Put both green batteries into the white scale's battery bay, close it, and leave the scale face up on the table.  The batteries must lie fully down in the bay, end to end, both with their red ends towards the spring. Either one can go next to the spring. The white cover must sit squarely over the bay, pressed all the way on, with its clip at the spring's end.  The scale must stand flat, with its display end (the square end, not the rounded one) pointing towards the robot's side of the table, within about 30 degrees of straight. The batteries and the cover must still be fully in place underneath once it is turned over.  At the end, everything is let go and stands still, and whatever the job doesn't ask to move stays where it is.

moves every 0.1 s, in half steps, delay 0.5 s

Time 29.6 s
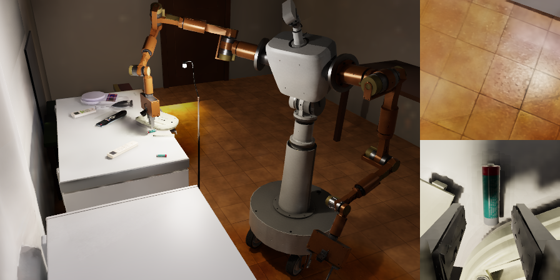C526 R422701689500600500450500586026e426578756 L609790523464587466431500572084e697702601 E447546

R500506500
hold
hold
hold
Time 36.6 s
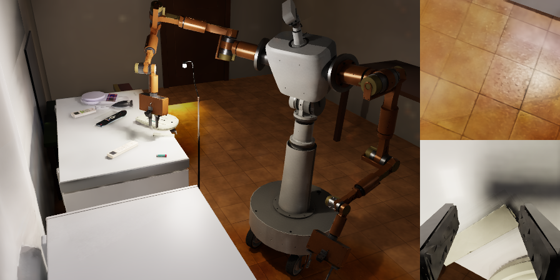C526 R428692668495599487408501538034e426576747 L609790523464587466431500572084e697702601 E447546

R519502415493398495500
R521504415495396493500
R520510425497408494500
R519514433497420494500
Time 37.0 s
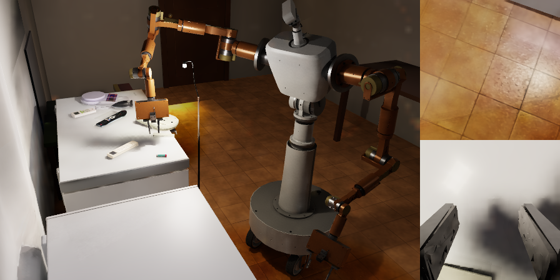C526 R431692647510598483413500451034e425583732 L609790523464587466431500572084e697702601 E447546

R514516450499438496500
R511518460499456496500
R505516477500474498500
R503516492500490498500
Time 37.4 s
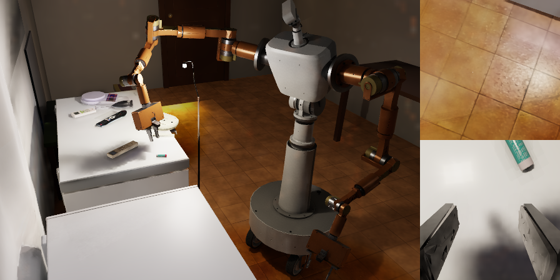C526 R434692632522597490461500408034e426591717 L609790523464587466431500572084e697702601 E447546

R502508498
hold
hold
hold
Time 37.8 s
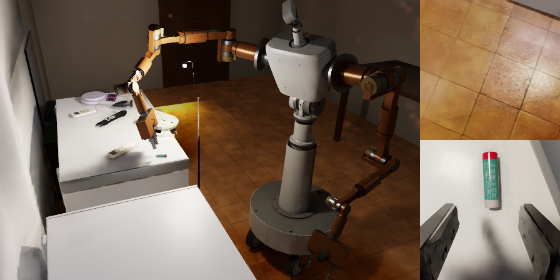C526 R436696623527596498496500400034e429597703 L610790523465587466431500572084e698702601 E447546

R502514502
R505530505500500502500
R505544505
R502550504
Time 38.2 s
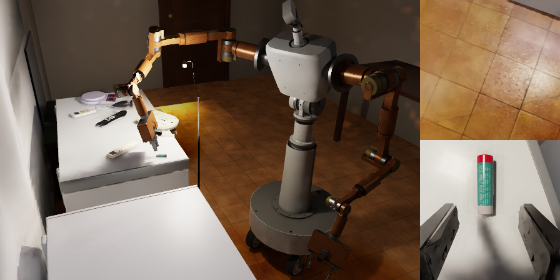C526 R436697622527596499497500400034e430599701 L610790523465587466431500572084e698702601 E447546

R501536504
R500520502
R500508500
hold
hold
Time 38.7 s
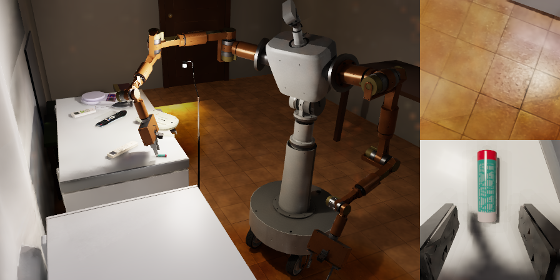C526 R437704623527596499497499400034e430602701 L610790523465587466431500572084e698702601 E447546

hold
R500500500500500502477
R500500500500500502477
R500498500500500500492
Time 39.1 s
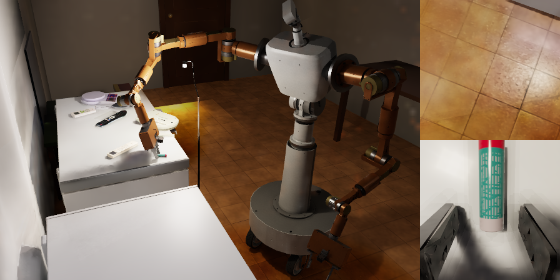C526 R437707624527596499497500400034e430604700 L610790523465587466431500572084e698702601 E447546

hold
hold
hold
R500500500500500500493
R500500500500500500493
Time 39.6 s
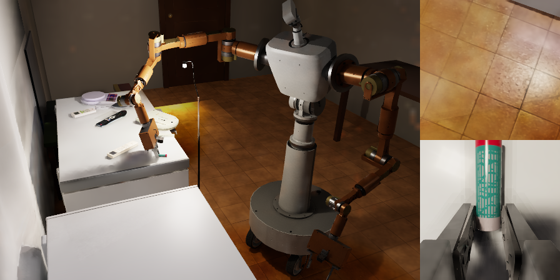C526 R437707624526597499497500400014e430604700 L610790523465587466431500572084e698702601 E447546

R500500500500500500494
R500500500500500500494
R500500500500500500494
R498488502
R499476504
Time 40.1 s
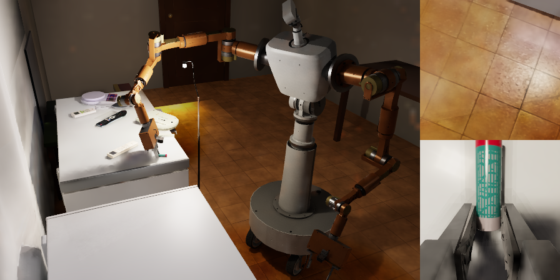C526 R437707624526597499497500400013e430604700 L610790523465587466431500572084e698702601 E447546

R501460504500502500490
R500448504500504502490
R500442512500520502490
R499442520500534502490
R495456537500554504490
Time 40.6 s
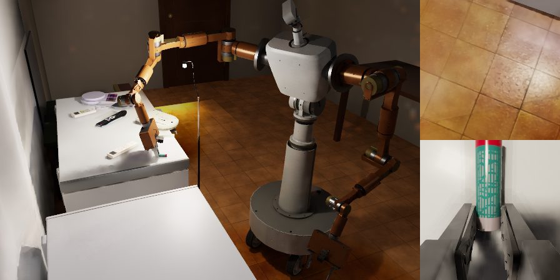C526 R437706624526597499498500400013e430602701 L610790523465587466431500572084e698702601 E447546

R494466549501570506490
R492482565503586506490
R495492569503598506490
R495498575505602505490
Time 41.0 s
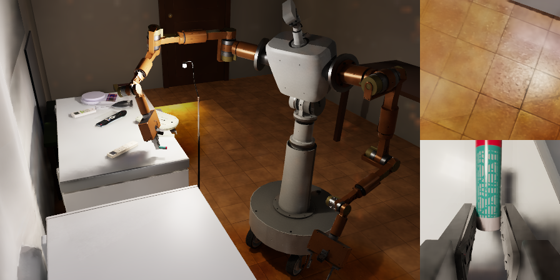C526 R438694626525597496483501401013e428595708 L610790523465587466431500572084e698702601 E447546

R495496575505600505490
R495496575504600503490
R495496573504602503490
R495498573506602501490
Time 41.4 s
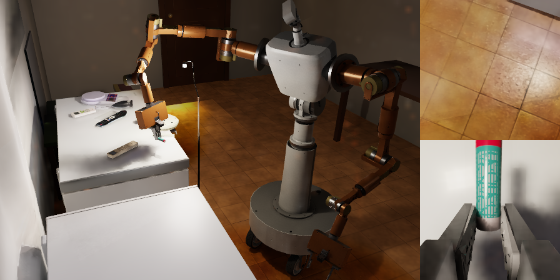C526 R437690641513598485421501439013e425584726 L610790523465587466431500572084e698702601 E447546

R495498575506600499490
R495498575506600497490
R497498575506602497490
R499500575503602496490
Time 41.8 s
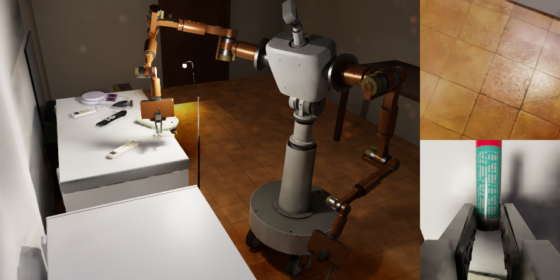C526 R437690655499599485400500504013e425576737 L609790523465587466431500572084e698702601 E447546

R499500573501602494490
R499500575501602494490
R499498575501602494490
R499502569499594494490
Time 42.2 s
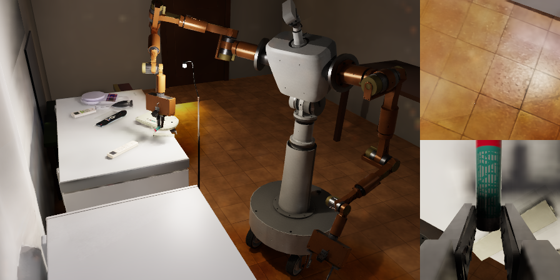C526 R436690672492600494439500579013e427572746 L610790523465587466431500572084e698702601 E447546

R498506561497586494490
R500510546497566494490
R499510536500550496490
R499512524500532498490
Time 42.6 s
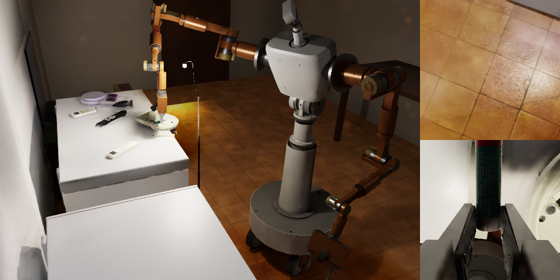C526 R436690687494600501511500599013e428572757 L610790523465587466431500572084e698702601 E447546

R500512514500516498490
R501508506
hold
hold
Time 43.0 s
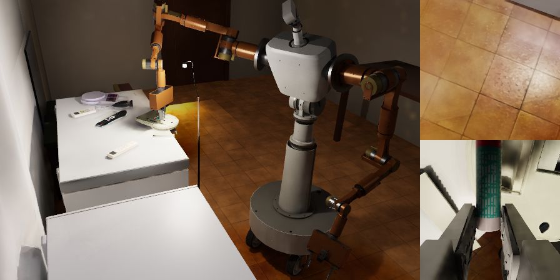C526 R435691696498600501554500584013e429573766 L609790523464587466431500572084e697702601 E447546

hold
R498506498
R497512494
R498520496500500498490
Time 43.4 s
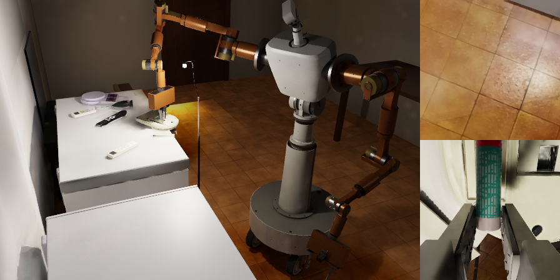C526 R435693698499600501558500581013e429574768 L609790523464587466431500572084e697702601 E447546

R498524498
R498520500
R498516500
R496510502
R495506505
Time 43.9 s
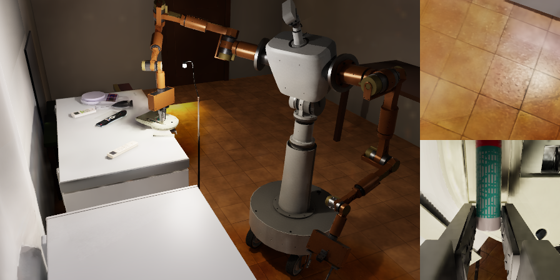C526 R435695697499600501559500581013e429574767 L609790523464587466431500572084e697702601 E447546

R495504505
R493504507
R493504505
R493506505
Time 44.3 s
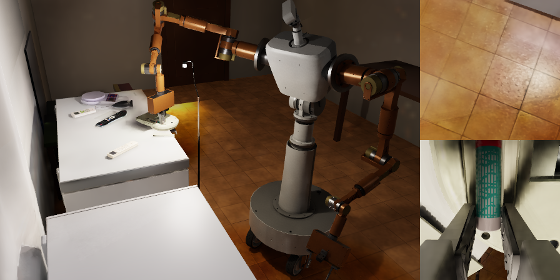C526 R434698697500600501559499581013e428575765 L609790523464587466431500572084e697702601 E447546

R493504505
R493502505
R493502507
R493502507
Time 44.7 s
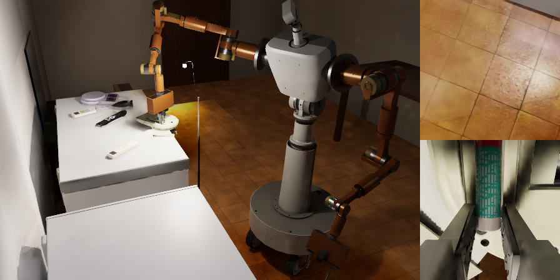C526 R434698698500600501559499581013e428575766 L609790523464587466431500572084e697702600 E447546

hold
hold
hold
hold
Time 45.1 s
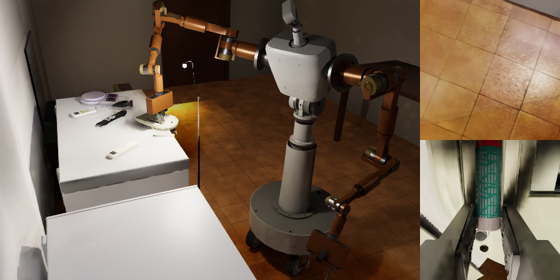C526 R432699699500600500559500581013e428576767 L609790523464587466431500572084e697702601 E447546

R500502500500500500514
R500502500500500500510
hold
hold
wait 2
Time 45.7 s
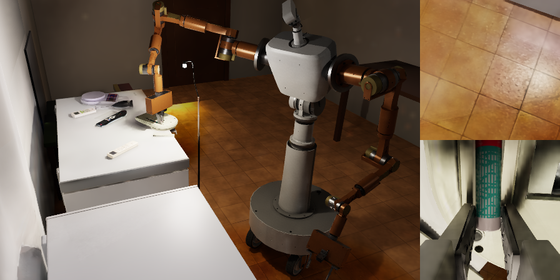C526 R432699699500600501559500581020e428576767 L609790523464587466431500572084e697702601 E447546

hold
R498494498
R496488499
R490482497500500500517
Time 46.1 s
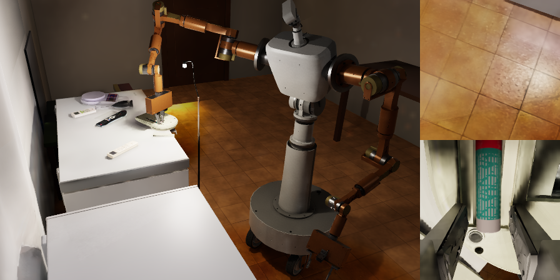C526 R432699699500600501559499581023e429576767 L609790523464587466431500572084e697702601 E447546

R481478496500502500517
R473482491500506500505
R468490486500508500500
R474494489
R481496492500502500500
R492498497
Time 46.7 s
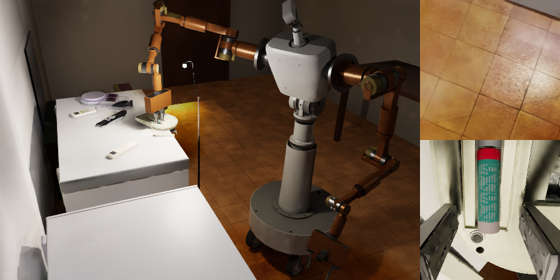C526 R429696699500600502559499581040e429575768 L609790523464587466431500572084e697702601 E447546

hold
hold
hold
R503508496
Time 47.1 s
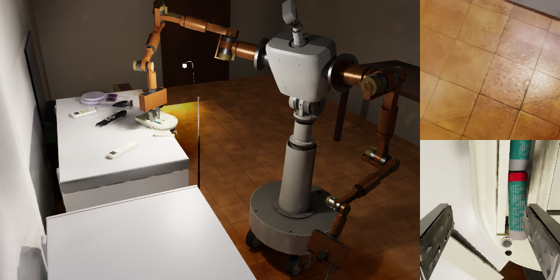C526 R424694697500600501563499578040e429575768 L609790523464587466431500572084e697702601 E447546

R507514493498500498500
R506520497
R502524502
R500524502
R500520500
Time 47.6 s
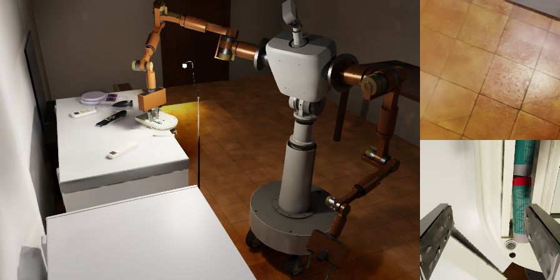C526 R423695697500600501563499578040e429575768 L609790523464587466431500572084e697702601 E447546

R500514500
R500510500
R500506500
hold
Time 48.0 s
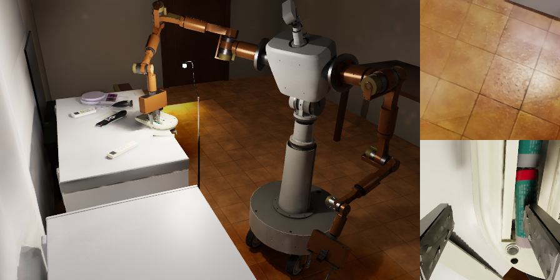C526 R424699696501600500562500578040e428576766 L609790523464587466431500572084e697702601 E447546

R502494502
R504486501
R499472508
R492460515
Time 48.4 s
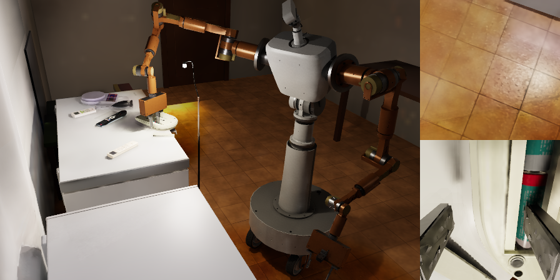C526 R424701696501600500562500578040e428577765 L609790523464587466431500572084e697702601 E447546

R487454524
R486452530
R487464526
R490476517
R495488509
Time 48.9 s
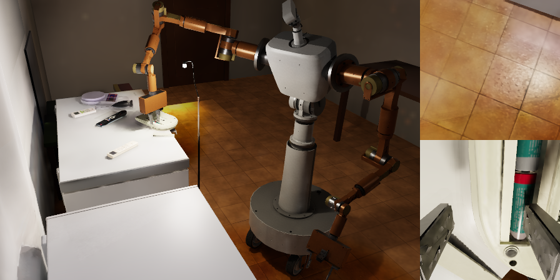C526 R423694698500600500562499578040e429576770 L609790523464587466431500572084e697702601 E447546

hold
hold
hold
hold
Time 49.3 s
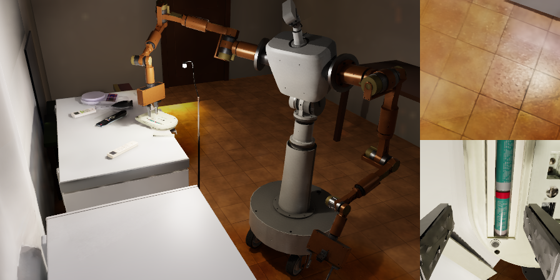C526 R421688703500600500562500578040e432576778 L609790523464587466431500572084e697702601 E447546

R506500483500490500508
R512500468500478500508
R521502447502462500500
R525504432502448500500
R528514424500442500500
R530522423500442500500
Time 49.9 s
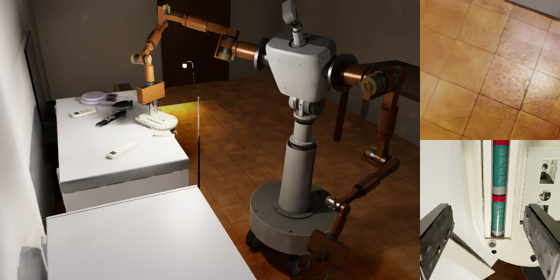C526 R421687703500600500561499579045e432576776 L609790523464587466431500572084e697702601 E447546

R525526442500456500500
R517526457500468500500
R507524479502484502500
R503522494
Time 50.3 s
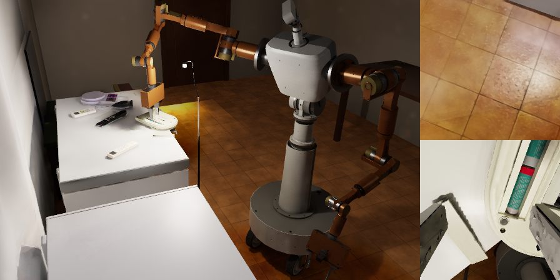C526 R427688690500600501529499596047e429574764 L609790523464587466431500572084e697702601 E447546

R502512500
R500504502
hold
hold
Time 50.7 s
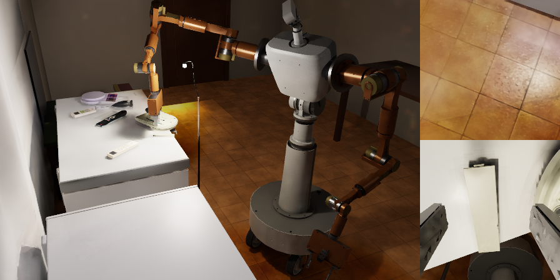C526 R431693680500600501504499600047e426574752 L610790523465587466431500572084e698702601 E447546

R504518498498496498500
R506534497498494498500
R506550501500492500500
R506560501500492500500
